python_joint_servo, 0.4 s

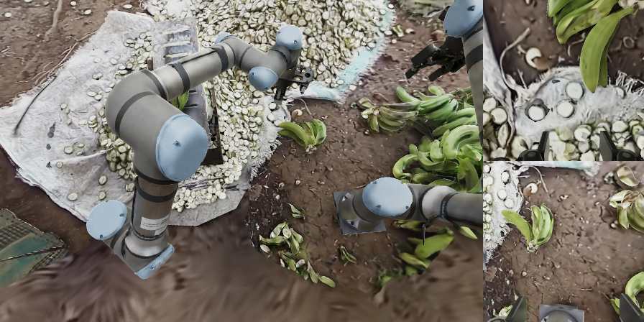R joints -99 -70 -102 -101 105 -10, 315 -535 437, -1 26 -97, 0 -97 -26, 87. L joints -133 -124 -76 -64 91 72, 453 -171 210, 9 -6 -99, -91 41 -10, 51. Camera -164 28 1032, 39 -2 -92, -8 -100 -1
right.servo_j([-1.729, -1.216, -1.786, -1.760, 1.829, -0.173])
right.gripper.move(0.087)
left.servo_j([-2.316, -2.161, -1.328, -1.115, 1.585, 1.248])
left.gripper.move(0.051)

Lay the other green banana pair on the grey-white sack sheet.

right.gripper.move(0.088)
left.servo_j([-2.444, -2.262, -1.442, -0.815, 1.591, 1.445])
